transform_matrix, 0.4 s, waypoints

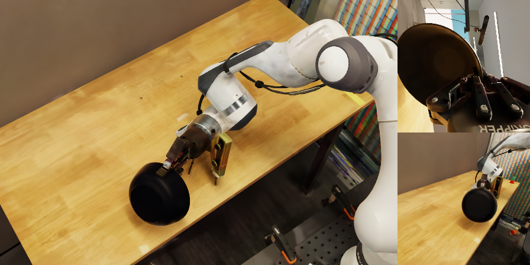R 437 340 171, -41 88 23, 13 -20 97, 5. Camera -84 556 1181, 48 -29 -83, -52 -86 0
matrix: -0.902 0.126 -0.412 0.437 -0.430 -0.196 0.882 0.340 0.030 0.973 0.231 0.171; gripper: 0.005

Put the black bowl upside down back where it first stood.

matrix: -0.895 0.133 -0.425 0.432 -0.445 -0.259 0.857 0.347 0.004 0.957 0.291 0.155; gripper: 0.000
